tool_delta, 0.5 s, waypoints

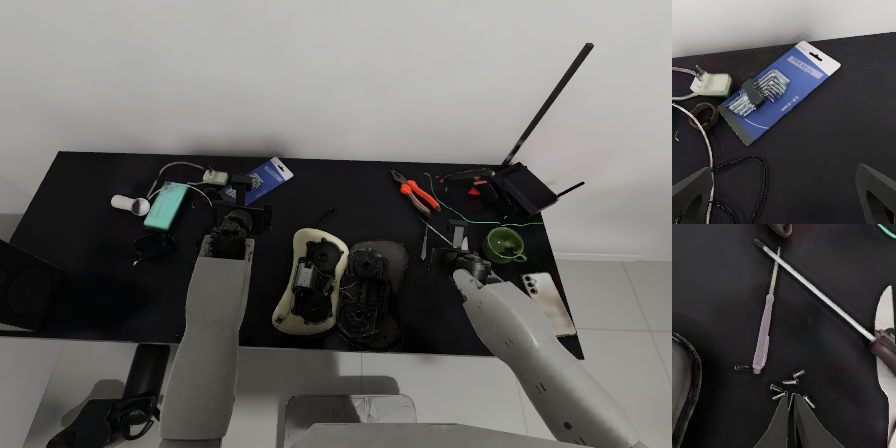R 281 812 335, 2 84 54, 100 3 -9, 4. L -224 720 434, -8 61 79, 99 16 -3, 89. Base. Camera 893, 0 88 47, 100 0 0

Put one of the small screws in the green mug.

R538587502519503471497 B500500500
